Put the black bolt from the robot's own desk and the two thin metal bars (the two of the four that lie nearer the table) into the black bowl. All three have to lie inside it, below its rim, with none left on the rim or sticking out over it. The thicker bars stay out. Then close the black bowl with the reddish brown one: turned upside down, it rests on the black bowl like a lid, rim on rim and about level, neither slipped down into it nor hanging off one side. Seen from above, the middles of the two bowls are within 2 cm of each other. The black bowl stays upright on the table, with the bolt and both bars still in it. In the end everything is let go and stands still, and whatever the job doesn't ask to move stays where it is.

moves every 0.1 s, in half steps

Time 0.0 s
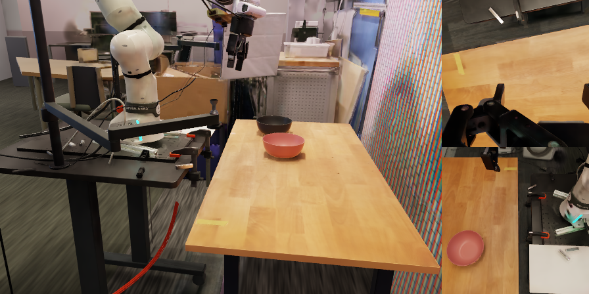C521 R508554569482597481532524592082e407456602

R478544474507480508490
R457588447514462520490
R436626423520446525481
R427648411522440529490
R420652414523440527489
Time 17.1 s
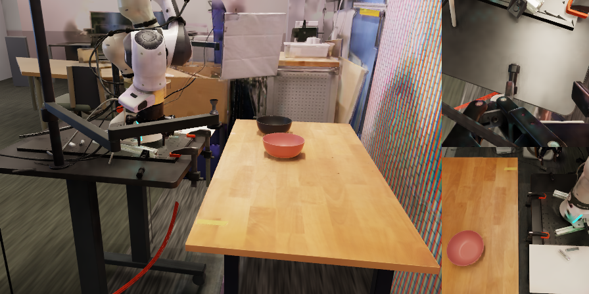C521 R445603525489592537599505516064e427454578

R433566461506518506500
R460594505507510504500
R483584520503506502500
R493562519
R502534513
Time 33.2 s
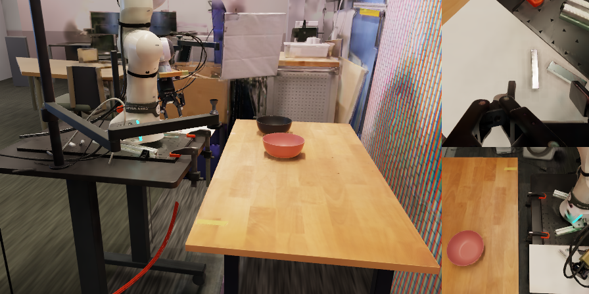C521 R447615647527587459416500445060e430456614

R502510504500500500484
R501524505500500500484
R503538499499500502477
R502548492499502506487
R503550490498504508482
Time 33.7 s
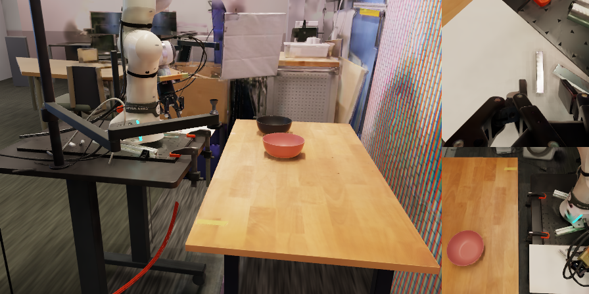C521 R448619646531586460418503443035e436457617

R503548490498506508489
R502536497497506505488
R502528501498504503495
R501516505
R503510506
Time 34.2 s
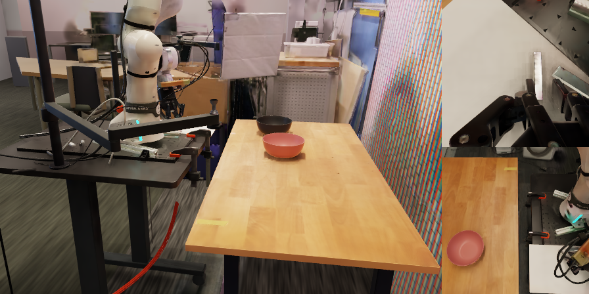C521 R448624643528587459417501444022e446461621

R505504507
R507502508
R507502508498502499478
R507502508498502499478
R506502506498502499480
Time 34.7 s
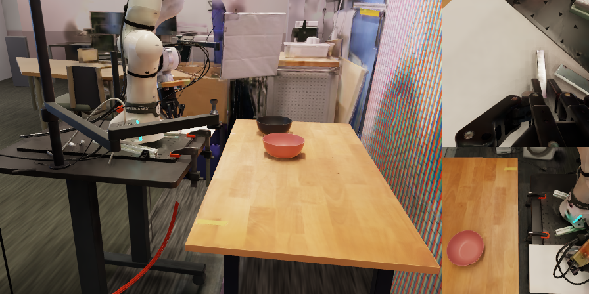C521 R448624644528587459417501445009e446461622

R503502502497500501490
R500502500497500501491
R500502500497500501491
R500502500497500501491
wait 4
R501490498
R501478498
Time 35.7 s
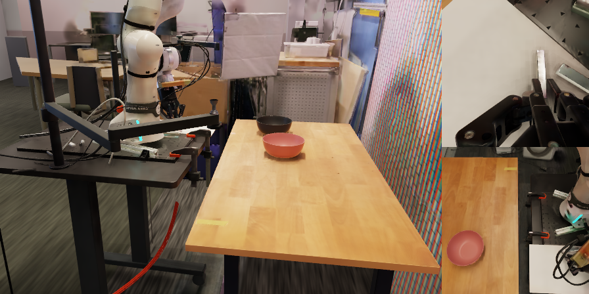C521 R449624645527587459416501445008e445461621

R490438513
R485398526
R516384540504506493491
R556382542508512486491
R609412543513534482491
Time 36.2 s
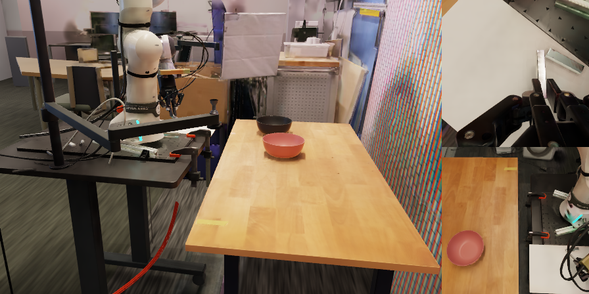C521 R447611652521589459412499453008e429455613

R639442544516554484491
R658470543518570492491
R661488545520580498491
R660500551521582500491
R651510558521582503491
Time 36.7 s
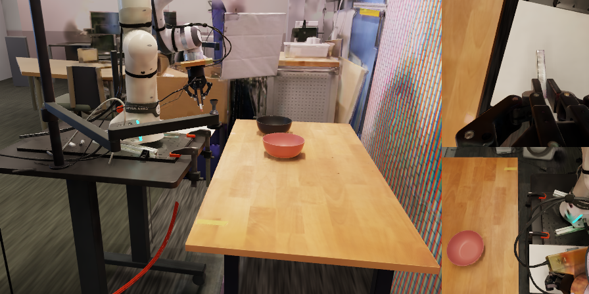C521 R478604661513593465401512495008e435456611

R647514565524582502491
R645516568524582502491
R648516572519582504491
R649516575513582505491
R649518575506584510491
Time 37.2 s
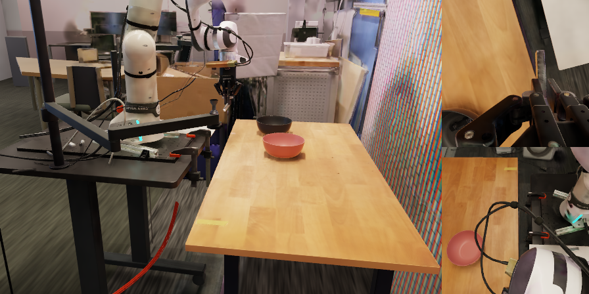C521 R507605672498597477413510548008e459463612

R649520575504584514491
R648522579503586518491
R648522584502586520491
R647522585502586520491
R647522590502586520491
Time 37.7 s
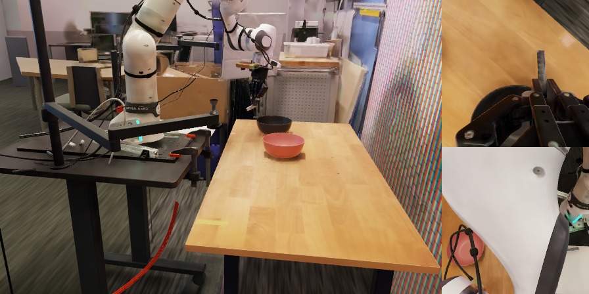C521 R537608682482597485451504587008e481480617

R648522591503586518491
R652520593505584519491
R605512575504558516491
R560506556505534512491
R521498540504516509491
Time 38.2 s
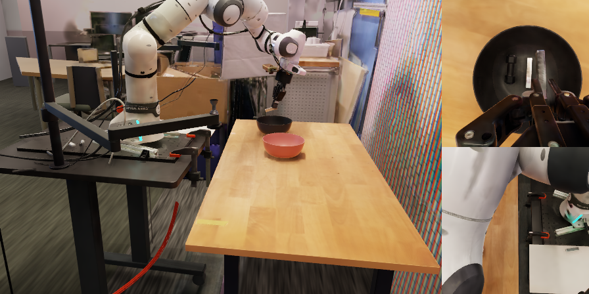C521 R560614691472596495488501599008e494501623

R501488531502508508491
R493480524502504508491
R492476518503502506491
R493482512
R495490504
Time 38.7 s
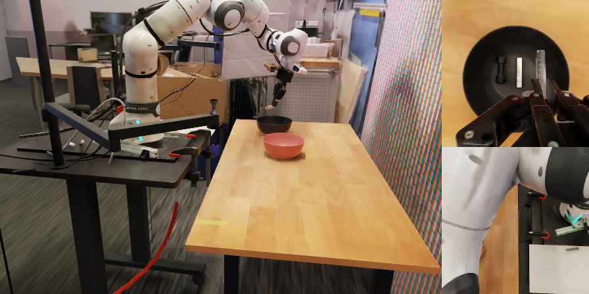C521 R560612695470595497491500600008e495504624

R497498498
R496500495
R498502496
R498502496
hold
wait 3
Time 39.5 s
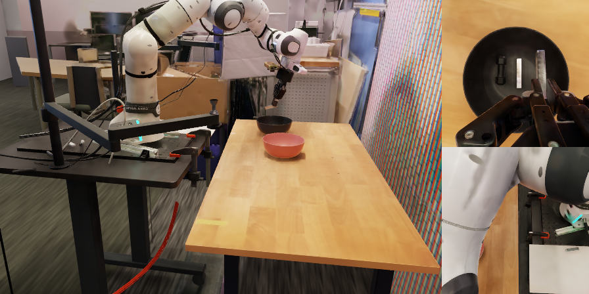C521 R559611695469595497491500600008e495504624

hold
hold
hold
hold
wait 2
R503530499
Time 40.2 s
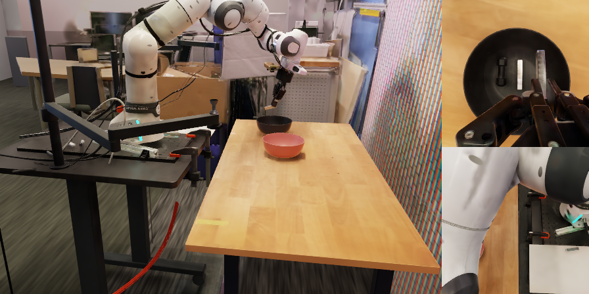C521 R559612695469595497491500600008e495505624

R502564501
R502594504
R505616507
R507616508
R510608510
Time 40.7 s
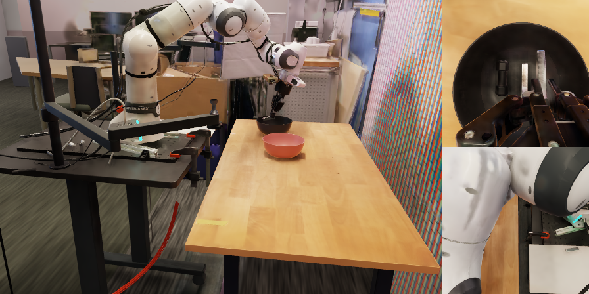C521 R557627693467594498491500600008e497511625

R515582514
R520560517499498495491
R523536516500498493491
R525520517500498493491
R524512514500498493514
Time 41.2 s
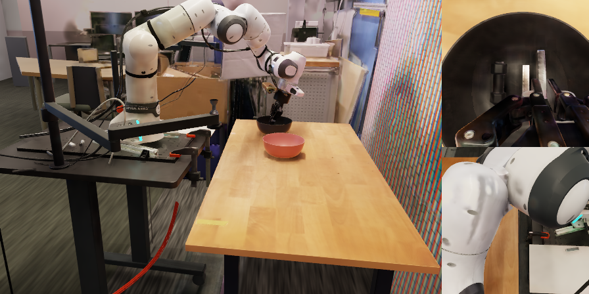C521 R556636694466594498491499600008e498516626

R523510511500498493510
R522510510497498494510
R518512508497498494500
R516512509
R508510507
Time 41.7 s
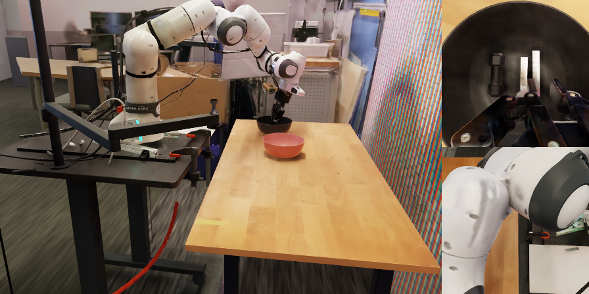C521 R559636695469595497490500599018e498518627

R505506503
hold
hold
R499496497
R497496498
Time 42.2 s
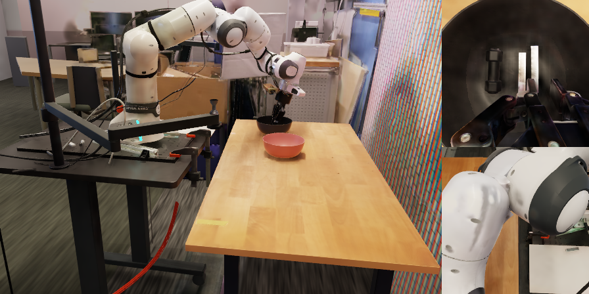C521 R560637695470595497490500600018e498519628

R497498498
R495454497
R495410497
R498386480510494499500
R499374462518486497500
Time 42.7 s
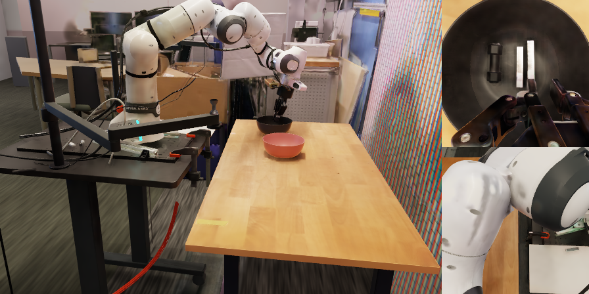C521 R563629696472596498490499599018e497515625

R498396425537470492500
R499426395552458486500
R494450374563450483500
R487462363566448483500
R484464368568446479500
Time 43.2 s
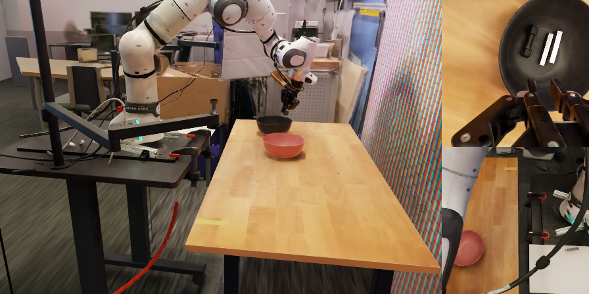C521 R570617678479595523464470588018e498498603

R485460378567446476500
R489458387567446472500
R495456393567446472500
R503458400570446471500
R508460407573446471500
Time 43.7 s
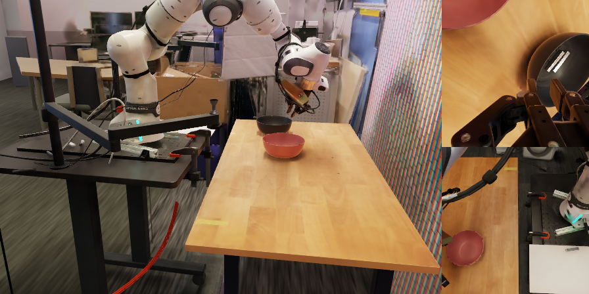C521 R573612652479583552433449554018e495497572

R512470412575446474505
R520476414578446474505
R532490417577454464500
R543502418579464456500
R545520419579472448500
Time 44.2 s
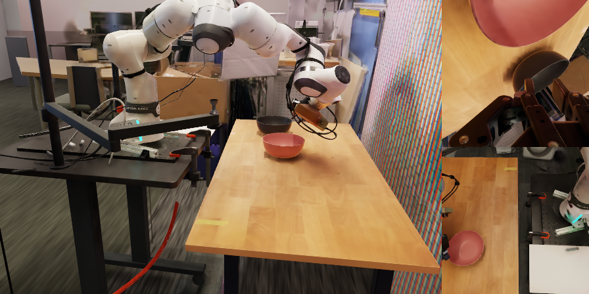C521 R575612630473562574413451510023e493514551

R544530417579476444500
R549538413579480440500
R551542409579482440500
R544524440559488454500
R538508471539494469500e510586519
